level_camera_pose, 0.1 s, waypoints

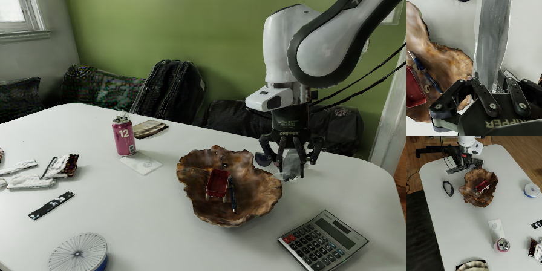R 204 332 499, 15 99 -8, 91 -17 -39, 42. Camera 430, -1 43 90, 100 1 0
R551583375515599492591483461042

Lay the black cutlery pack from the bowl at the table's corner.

R568583378507600495589491456002
